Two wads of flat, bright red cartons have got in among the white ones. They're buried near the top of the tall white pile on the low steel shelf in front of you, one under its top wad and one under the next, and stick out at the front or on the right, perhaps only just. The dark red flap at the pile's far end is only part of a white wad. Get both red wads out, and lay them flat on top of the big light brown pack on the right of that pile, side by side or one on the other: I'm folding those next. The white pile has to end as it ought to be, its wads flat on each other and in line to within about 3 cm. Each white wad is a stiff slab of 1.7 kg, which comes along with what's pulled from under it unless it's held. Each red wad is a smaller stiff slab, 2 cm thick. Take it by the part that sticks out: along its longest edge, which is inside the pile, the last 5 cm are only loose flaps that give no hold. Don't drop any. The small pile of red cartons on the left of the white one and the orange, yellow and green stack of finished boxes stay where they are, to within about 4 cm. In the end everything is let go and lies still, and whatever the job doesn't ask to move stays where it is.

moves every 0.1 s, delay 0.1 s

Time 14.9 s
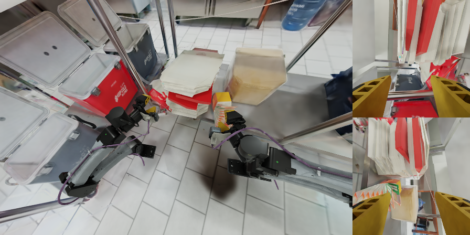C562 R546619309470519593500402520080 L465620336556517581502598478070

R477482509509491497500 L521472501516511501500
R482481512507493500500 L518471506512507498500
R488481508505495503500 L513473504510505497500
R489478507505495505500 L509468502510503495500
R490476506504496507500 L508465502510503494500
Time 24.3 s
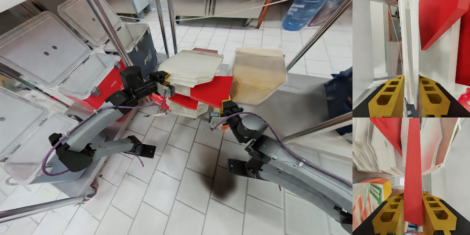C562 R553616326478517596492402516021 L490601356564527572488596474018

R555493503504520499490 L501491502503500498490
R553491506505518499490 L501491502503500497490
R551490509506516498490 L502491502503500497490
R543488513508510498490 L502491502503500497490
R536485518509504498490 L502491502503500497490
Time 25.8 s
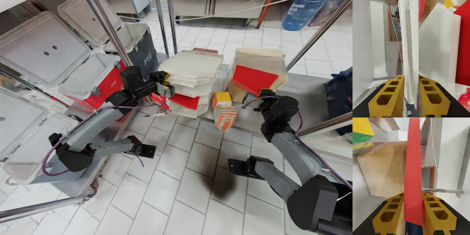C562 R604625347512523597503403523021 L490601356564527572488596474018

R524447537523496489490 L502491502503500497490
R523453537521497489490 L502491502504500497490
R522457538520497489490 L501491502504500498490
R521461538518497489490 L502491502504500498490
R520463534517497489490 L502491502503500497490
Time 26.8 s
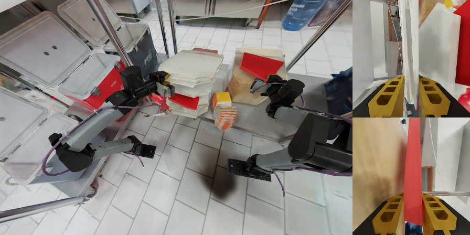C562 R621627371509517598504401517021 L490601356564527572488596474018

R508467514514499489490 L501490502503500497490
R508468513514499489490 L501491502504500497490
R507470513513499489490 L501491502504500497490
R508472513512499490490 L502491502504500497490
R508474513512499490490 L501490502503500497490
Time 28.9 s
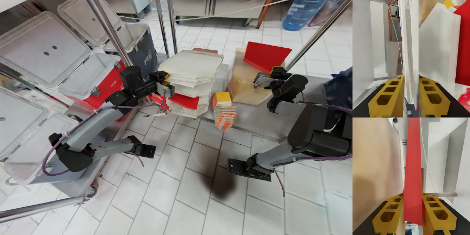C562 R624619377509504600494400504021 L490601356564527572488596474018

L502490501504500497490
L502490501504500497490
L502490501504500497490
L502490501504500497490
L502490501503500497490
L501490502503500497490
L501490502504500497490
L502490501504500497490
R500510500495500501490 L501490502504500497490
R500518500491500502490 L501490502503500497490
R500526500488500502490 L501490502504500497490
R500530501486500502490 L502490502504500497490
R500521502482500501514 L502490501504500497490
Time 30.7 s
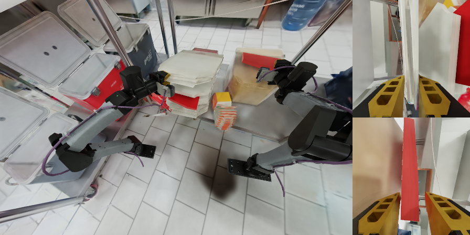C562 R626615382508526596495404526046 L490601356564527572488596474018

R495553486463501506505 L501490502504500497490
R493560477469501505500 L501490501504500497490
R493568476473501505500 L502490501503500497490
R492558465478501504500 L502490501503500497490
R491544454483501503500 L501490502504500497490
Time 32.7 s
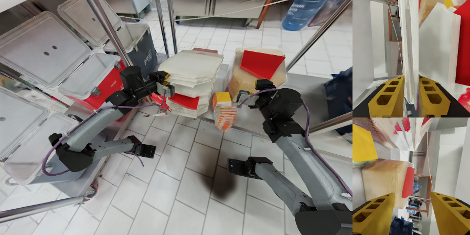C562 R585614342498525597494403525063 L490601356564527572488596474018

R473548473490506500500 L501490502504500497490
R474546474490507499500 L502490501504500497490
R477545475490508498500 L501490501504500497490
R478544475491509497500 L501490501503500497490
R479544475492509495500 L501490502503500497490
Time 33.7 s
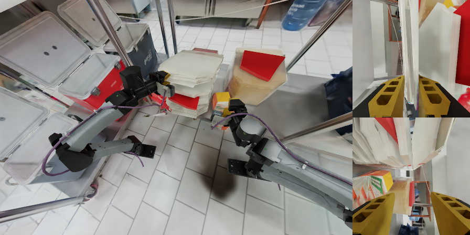C562 R553616323490516598501401516063 L490601356564527572488596474018

R479540481496510488500 L502490501503500497490
R479536482498510488500 L502490502503500497490
R477531486500510489500 L501490502504500497490
R473526490501510490500 L501490502504500497490
R471518493502509492500 L501490502503500497490
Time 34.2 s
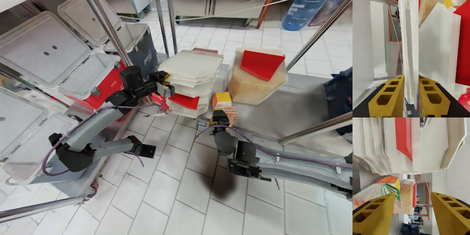C562 R537624316492516598497401516063 L490601356564527572488596474018

R469515498502509492500 L502490501504500497490
R468517502502508491500 L501490502504500497490
R468521505501508490500 L501490502503500497490
R468523507501507489500 L501490501503500497490
R467523510500506487500 L502490501503500497490
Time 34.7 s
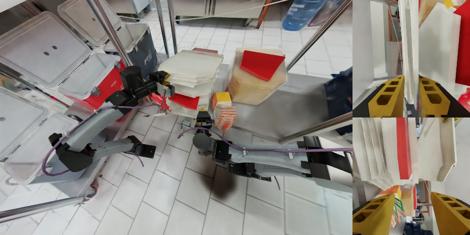C562 R519624318497511599504401511063 L490601356564527572488596474018

R469523511499506486500 L502490502504500497490
R480524507498505485500 L501490502504500497490
R486526507498505484500 L501490501504500497490
R489529506497506482500 L502490501503500497490
R487531507497505481500 L501490502503500497490
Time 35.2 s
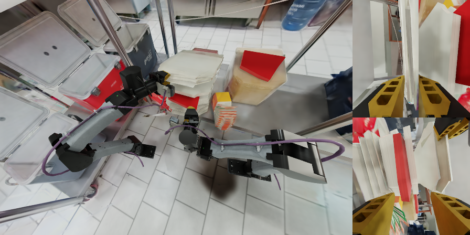C562 R508623321498508600509401509063 L490601356564527572488596474018

R488532506497505481500 L501490502504500497490
R493533504496505480500 L501490502504500497490
R495533504496505480500 L502490501503500497490
R497532504496505481500 L502490501503500497490
R498534504496505480500 L501490501504500497490
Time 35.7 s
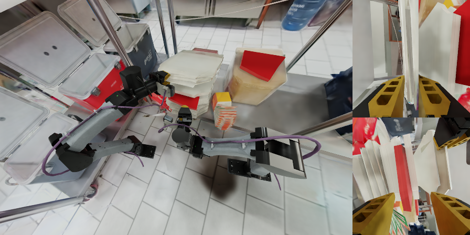C562 R501622323499507600510401507063 L490601356564527572488596474018

R497535503495504480500 L501490502504500497490
R499535502495504480500 L501490502503500497490
R500534502495504480500 L502490501503500497490
R501536501495504479500 L501490501504500497490
R502538501495504479500 L501490502504500497490
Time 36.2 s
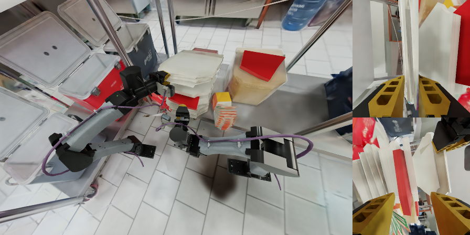C562 R499622324500506600511401506063 L490601356564527572488596474018

R503537500495504479500 L501490501503500497490
R504536500495504480500 L502490501503500497490
R504535500495504480500 L502490501504500497490
R504535500495504480500 L501490502504500497490
R504532500495503481500 L501490502504500497490
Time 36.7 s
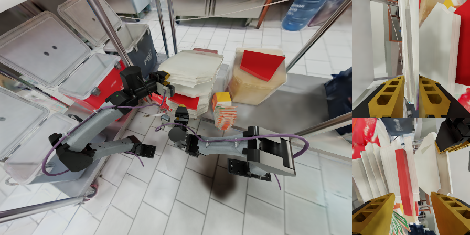C562 R498624324501507600508401507063 L490601356564527572488596474018

R504524499496502484500 L501490501504500497490
R505516499497501488500 L501490501503500497490
R504512499497501491500 L501490502503500497490
R503511499498500493500 L501490502504500497490
R503509499498500495500 L502490502504500497490
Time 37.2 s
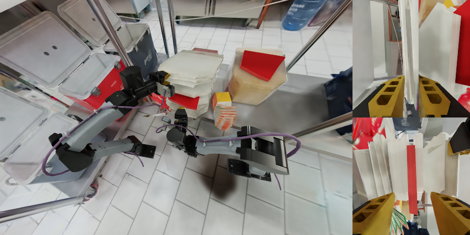C562 R499629324505509599496400509063 L490601356564527572488596474018

R502506499 L502490501503500497490
R501503500 L502490501503500497490
L501490502503500497490
L501490502504500497490
L502490502503500497490
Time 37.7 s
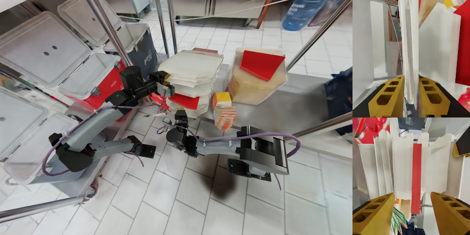C562 R500631324505510599491401511063 L490601356564527572488596474018

L502490501503500497490
R504498513 L501490501504500497490
R508497523 L501490502504500497490
R508497524 L501490502504500497490
R504495523501497501500 L501490502503500497490
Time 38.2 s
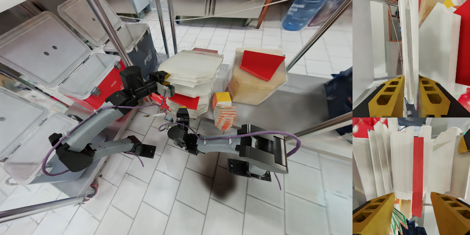C562 R503631328509511599492401511063 L490601356564527572488596474018

R499494518501495501500 L501490501503500497490
R496493517501494501500 L501490501504500497490
R495493515501494501500 L501490502504500497490
R495494511501495501500 L501490502504500497490
R494494509501495501489 L502490501503500497490
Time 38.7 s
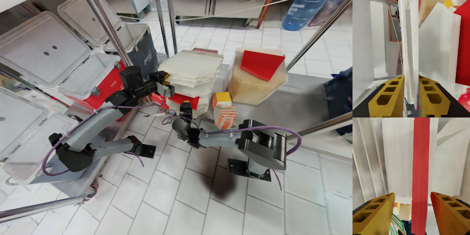C562 R507631336510511599492401512063 L490601356564527572488596474018

R493494508501495501489 L501490501503500497490
R494494509501495502494 L501490502504500497490
R496494510502496502500 L501490501504500497490
R496493510502496502500 L501490502504500497490
R494493507502495501500 L501490501503500497490
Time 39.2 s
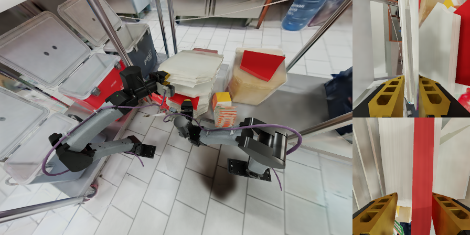C562 R508631339510511599492401512053 L490601356564527572488596474018

R493494504501495501500 L502490502503500497490
R492494502501495501500 L501490502504500497490
R492494501501496501460 L502490502504500497490
R492494501501496501460 L502490501504500497490
R492494501501496501467 L501490502503500497490
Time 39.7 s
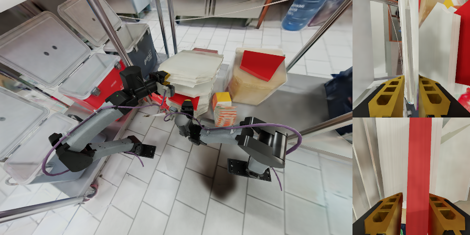C562 R508630340509511599494401511027 L490601356564527572488596474018

R493501501500496498480 L501490501504500497490
R494501501500496499480 L501490501503500497490
R494502501500496499480 L501490501503500497490
R494502500499496499490 L502490501503500497490
R494503500499496499490 L501490501504500497490
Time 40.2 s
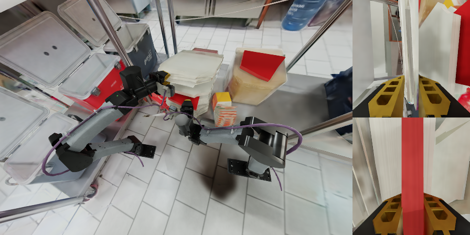C562 R508629340509510599494401510020 L490601356564527572488596474018

R494503500499496499490 L501490501504500497490
R495503501499496499490 L502490501504500497490
R495503501499497499490 L501490501503500497490
R495503500499497499490 L501490502503500497490
R494503500499497499490 L501490502504499497490
R495503500499497499490 L502490501504500497490
R495503501499497499490 L501490502504500497490
R495503501499497499490 L500490503504499497490
R495502501499497499490 L501490502503499497490
R495503500499497499490 L501490501503500497490
R495503500499497499490 L500490502504499497490
R495497499496497500490 L500490502504499498490
R494492498493497501490 L501490502504500498490
R493486493491496503490 L500490503504499497490
R492483487490496504490 L500490502503499497490
R488486473493494503490 L501491502503500497490
R485489460496492502490 L501490502503500497490
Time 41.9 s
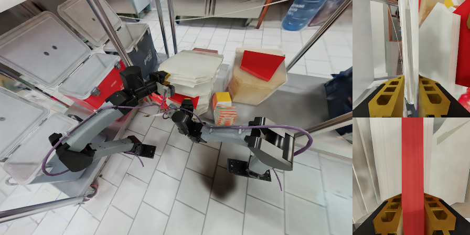C562 R507627340508516598496402517020 L490601356564527572488596474018

R481491447498491502490 L501490502503500497490
R479493439500491502490 L501490502503500497490
R482494438501492502490 L501490501503500497490
R487494441501493502490 L501491501503500497490
R490494443502494502490 L501490501504500497490
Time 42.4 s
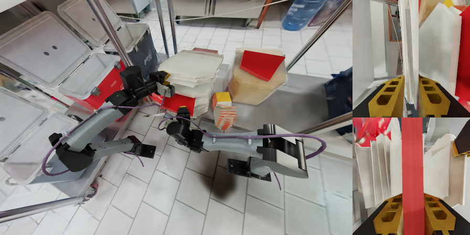C562 R499626324495519598494402519020 L490601356564527572488596474018

R491494442502495503490 L501491501503500498490
R493493443502496503490 L501491501503500498490
R496487447504498506490 L502491501503500498490
R506473459507505511490 L502491501503500498490
R510466466510509514490 L502491501503500497490
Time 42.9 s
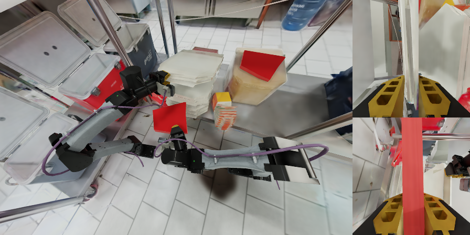C562 R489634301474528592479405523020 L490601357564527572488596474018

R528457477512513515490 L501491501503500497490
R544448486516515516490 L501491502503500497490
R554443497517518516490 L501491501503500497490
R550439505517520518490 L501491501503500498490
R534437507516520520490 L502491501503500498490
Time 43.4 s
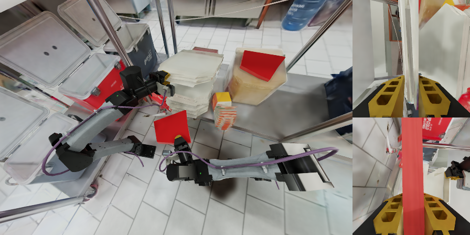C562 R494636292469530590473406522020 L490601357564527572488596474018

R541439508517519518490 L501491501503500497490
R554441509517519516490 L501491502503500497490
R551441509517519517490 L500491502503500498490
R539439508515520520490 L501491501503500498490
R541440508515520521490 L502491501503500498490
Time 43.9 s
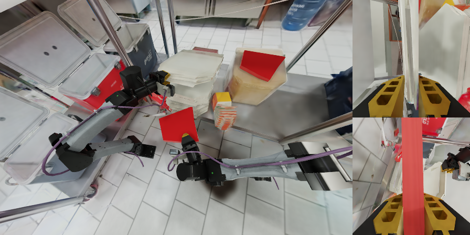C562 R503632293470524592473405515020 L490601357564527572488596474018

R554444511514521519490 L501491501503500497490
R553446510513521519490 L501491502503500497490
R557444513512523520490 L501491502503500498490
R560446514510524520490 L502491501503500498490
R555453513508523519490 L501491501503500498490
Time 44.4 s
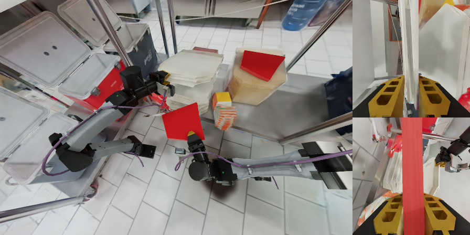C562 R511627294469516594473404507020 L490601357564527572488596474018

R561456516507525519490 L501491501503500497490
R563460518506525519490 L500491502503500497490
R571465520506525517490 L501491501503500497490
R574465521505525518490 L501491501503500498490
R573466521504525518490 L502491501503500498490
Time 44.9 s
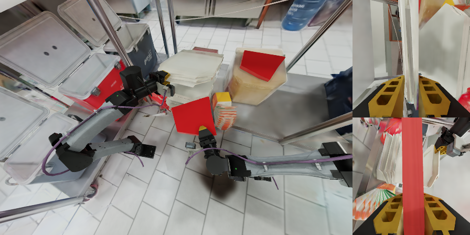C562 R524624299476511596474404505020 L490601357564527572488596474018

R570469520504524518490 L501491501503500497490
R568474519503522516490 L501491502503500497490
R566481518503520512490 L501491502503500497490
R563481517503518511490 L501491501503500498490
R561482517503517511490 L501491501503500498490
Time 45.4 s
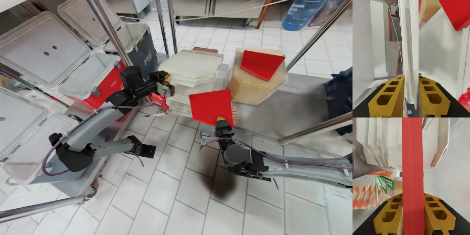C562 R544620308491508599482402507020 L490601357564527572488596474018

R558483518503516510490 L501491501503500498490
R556483518504515509490 L501491501503500497490
R554483519505513509490 L501491501503500497490
R553483520506513509490 L501491501503500497490
R559482523506517508490 L501491501503500498490
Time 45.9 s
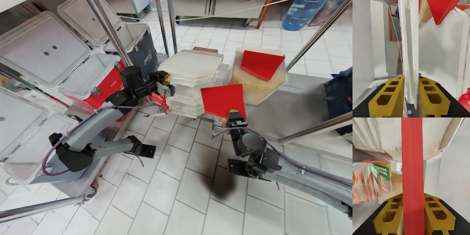C562 R559620317495509599485402509020 L490601357564527572488596475018

R562481524507520507490 L501491501503500498490
R565480525508522506490 L501491500503500497490
R566479525509523505490 L501491500503500497490
R565478526510523505490 L501492500503500497490
R565475526511523504490 L500492501503500498490
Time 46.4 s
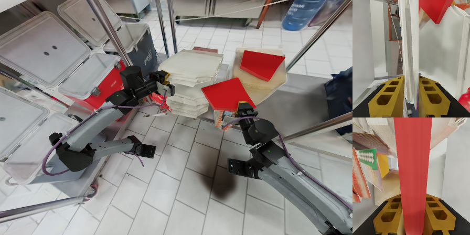C562 R572622328496512599489401511020 L490601357563527572488596475018

R565471525512524503490 L500492501503500498490
R563466526513524502490 L501492501503500498490
R553450527519519502490 L501492500503501497490
R533427520528512503490 L501492501503500497490
R521411515534509503490 L501492501503500497490
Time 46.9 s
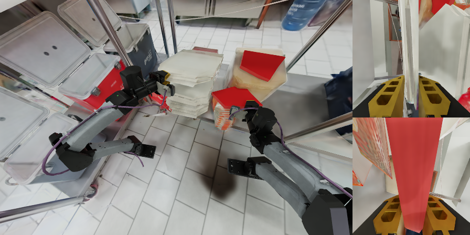C562 R590638338513531594489406533020 L490601357563527572488596475018

R500500500500500500490 L502492500503501498490
R500500500500500500490 L501492501503500498490
R501499498 L501492501503500497490
R506494499502504499490 L501492500503501497490
R508493499502505498490 L501492501503500497490
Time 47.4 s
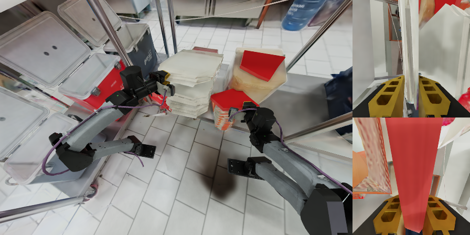C562 R588642338506536593488408537020 L490601357563527572488596475018

R509493499502506498490 L501492500503501498490
R509493499503506498490 L502492500503501498490
R510493499503507498490 L501492500503501497490
R510493499503507498490 L502492500503501497490
R510488491504508499490 L502492500503501497490
R510485483506508500490 L502492500503501497490
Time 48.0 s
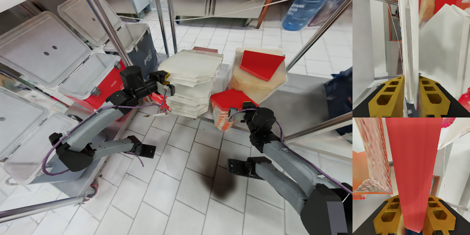C562 R587642338506536593488408537020 L490601357563527572488596475018

R510481477508509502490 L502492500503501497490
R510478477509510503490 L502492500503501497490
R510474480510510504490 L502492500503501497490
R511471481512511505490 L502492500503501498490
R514454484517513505490 L502492500503501498490
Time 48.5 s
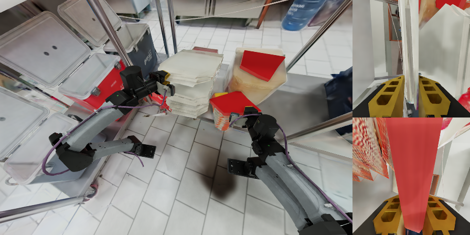C562 R587641329507535593488407536020 L490601357563527572488596475018

R516437486523514505490 L502492500503501497490
R518415493529515504490 L502492500503501497490
R518420498527514504490 L502492500503501497490
R516427501525512505490 L501492500503500497490
R516414500529512504490 L501492500503500498490
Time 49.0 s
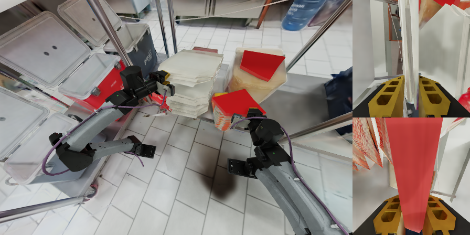C562 R589634324514528595488405530020 L490601357563527572488596475018

R514421500528511504490 L501492501503500498490
R513422500527510504490 L501492501503500498490
R512429499526508505490 L501492501503500497490
R516412502531510504490 L501492501503500497490
R516413502531510504490 L501492501503500497490
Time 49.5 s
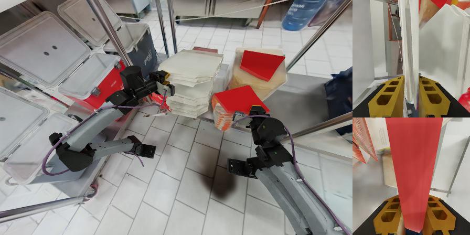C562 R589629325517525595488404527020 L490601357563527572488596475018

R515413501531509504490 L501492501503500498490
R514422498529509505490 L501492501503500498490
R518409499532511503490 L501492501503500497490
R518412499531511504490 L501492501503500497490
R517413498531510504490 L501492501503500497490
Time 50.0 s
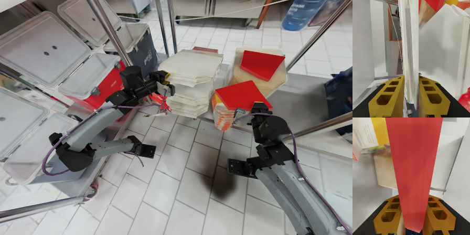C562 R590622327519518597486403521020 L490601357563527572488596475018

R516421495530509505490 L501492501503500498490
R523424504529511505490 L501492501503500498490
R522427504527510505490 L501492501503500498490
R519426502528509505490 L501492501503500497490
R511428497527506504490 L501492501503500497490
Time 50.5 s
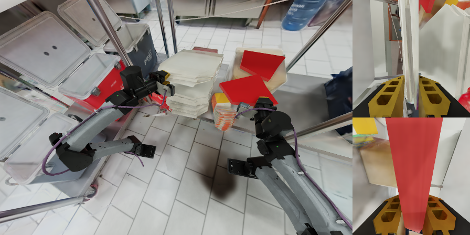C562 R594619329524515596487403519020 L490601357563527572488596475018

R509428493528505504490 L501492501503500497490
R516422504529507504490 L501492501503500497490
R516423504529507504490 L500492501503500498490
R513427503528505504490 L501491501503500498490
R511436501525504503490 L501491501503500498490
